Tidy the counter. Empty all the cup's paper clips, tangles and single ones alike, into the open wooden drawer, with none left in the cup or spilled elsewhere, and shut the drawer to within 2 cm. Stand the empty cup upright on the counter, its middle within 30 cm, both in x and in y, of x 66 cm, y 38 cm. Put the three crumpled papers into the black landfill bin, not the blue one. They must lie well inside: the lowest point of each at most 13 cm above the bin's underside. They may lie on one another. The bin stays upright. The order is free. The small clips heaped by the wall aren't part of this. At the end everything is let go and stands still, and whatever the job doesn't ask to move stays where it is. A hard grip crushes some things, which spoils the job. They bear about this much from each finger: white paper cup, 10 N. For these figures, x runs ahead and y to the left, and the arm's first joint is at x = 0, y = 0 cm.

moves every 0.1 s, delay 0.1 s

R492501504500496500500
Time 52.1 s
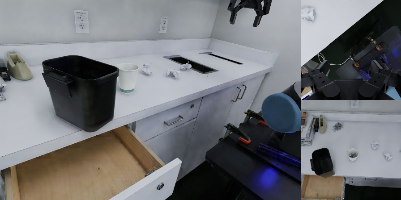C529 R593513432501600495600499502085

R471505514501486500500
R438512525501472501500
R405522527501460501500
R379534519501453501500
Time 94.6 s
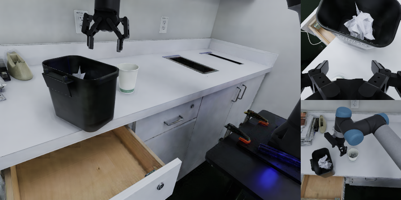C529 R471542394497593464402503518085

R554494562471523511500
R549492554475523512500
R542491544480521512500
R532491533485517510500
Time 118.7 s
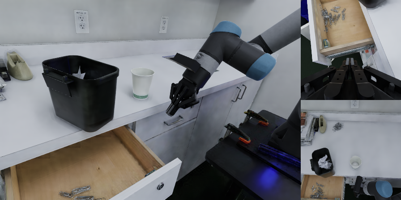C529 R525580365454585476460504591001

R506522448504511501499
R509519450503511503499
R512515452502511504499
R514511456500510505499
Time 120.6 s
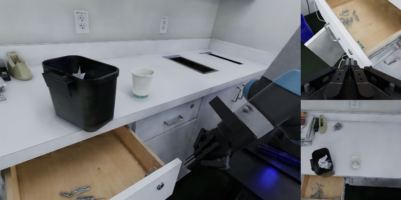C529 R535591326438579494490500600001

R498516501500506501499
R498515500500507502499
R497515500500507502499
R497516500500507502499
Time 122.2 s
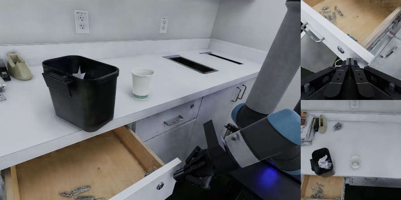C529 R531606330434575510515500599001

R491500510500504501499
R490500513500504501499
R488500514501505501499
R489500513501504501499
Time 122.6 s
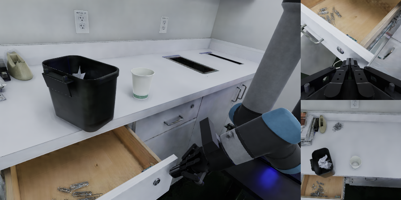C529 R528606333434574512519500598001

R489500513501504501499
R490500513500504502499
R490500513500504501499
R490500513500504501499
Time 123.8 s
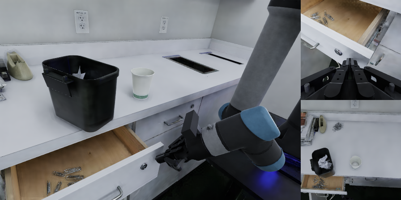C529 R519606345434571523532499595001

R489500513500504501499
R489500513501505502499
R490500513501504501499
R490499513501504501499
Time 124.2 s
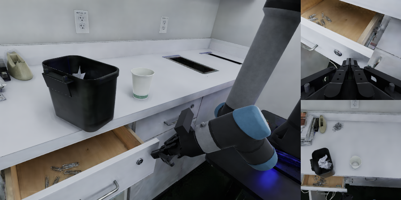C529 R515606349434570527537499593001

R489499514500504501499
R489499513500504502499
R489499513500504502499
R489500513501504501499
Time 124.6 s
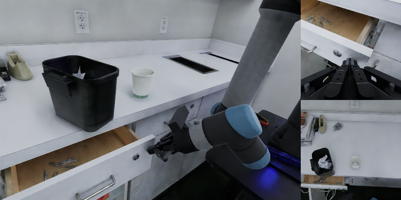C529 R512606353434569530541499591001

R490500513501504501499
R490500513501504501499
R490500514500505502499
R490500513500505501499
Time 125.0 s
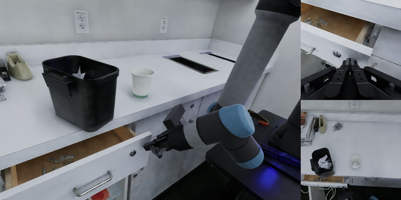C529 R509606356435568533544499590001

R490500513500504501499
R489500514501504501499
R490499514501504501499
R490499514501505501499
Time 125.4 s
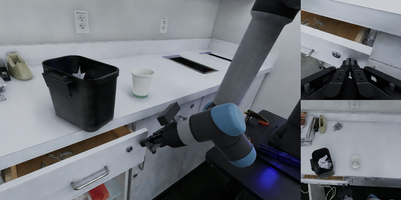C529 R506606361435567537549499587001

R490500513500504501499
R489499513500504502499
R489499513501504502499
R489499514501505501499
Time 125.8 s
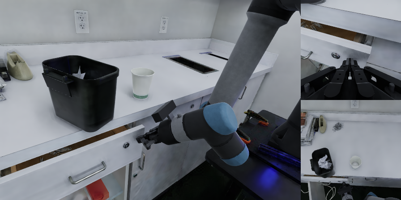C529 R503606364436566540553500585001

R490500513501504501499
R490500513500504501499
R490500513500504502499
R490499513500504501499
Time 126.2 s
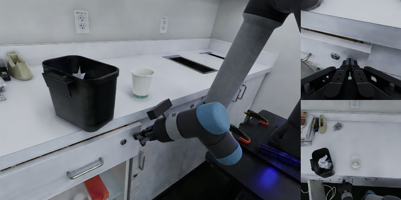C529 R499606368437565543557500582001

R490499513501504501499
R490500514501504501499
R490500514501504501499
R492500512500504501499
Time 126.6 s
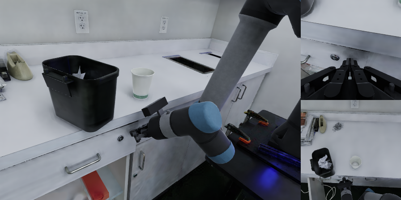C529 R496606372438564547560500580001

R502492502
R511485494
R523474483501500500540
R529467478500500500540
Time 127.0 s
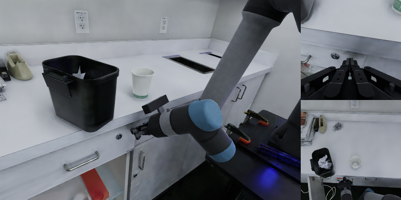C529 R498603372440563548562500578002

R534462474500500501540
R534462474500500501540
R528469478500500501540
R521475483500500500540
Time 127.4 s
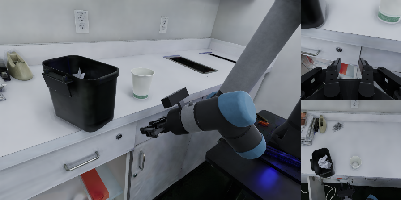C529 R510591363439563548562500578044

R510487491500500500535
R504493496500500500524
R500499500500500500512
hold
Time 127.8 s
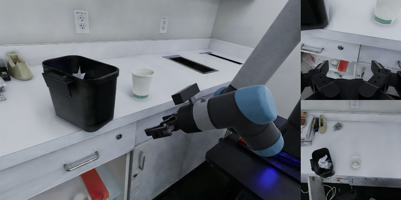C529 R513587359439563548562500578085

hold
hold
hold
hold
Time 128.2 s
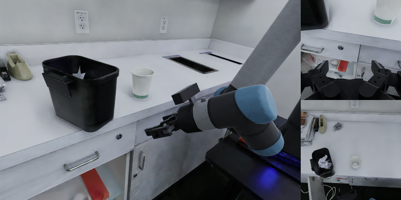C529 R513587359439563548562500578085

hold
hold
hold
hold
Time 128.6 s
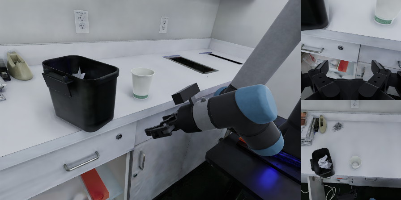C529 R513587359439563548562500578085

hold
hold
hold
hold
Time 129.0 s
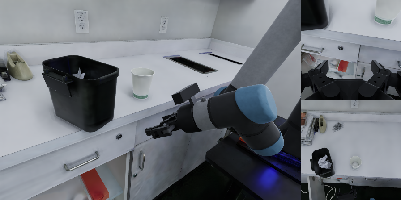C529 R513587359439563548562500578085

done
